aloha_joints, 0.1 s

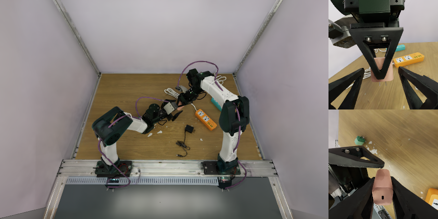R joints 21 115 100 -71 -34 -13, 340 -73 142, -15 54 -83, 53 -66 -53, 28. L joints -44 109 42 59 13 14, 332 -61 140, 55 -83 -13, -83 -52 -21, 70. Camera -114 17 849, 51 0 -86, 1 -100 0
[-0.765, 1.896, 0.728, 1.037, 0.229, 0.250, 0.81, 0.365, 2.011, 1.752, -1.239, -0.596, -0.221, 0.33]

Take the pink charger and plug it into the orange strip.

[-0.753, 1.853, 0.686, 1.021, 0.238, 0.257, 0.81, 0.353, 2.004, 1.780, -1.271, -0.610, -0.236, 0.14]
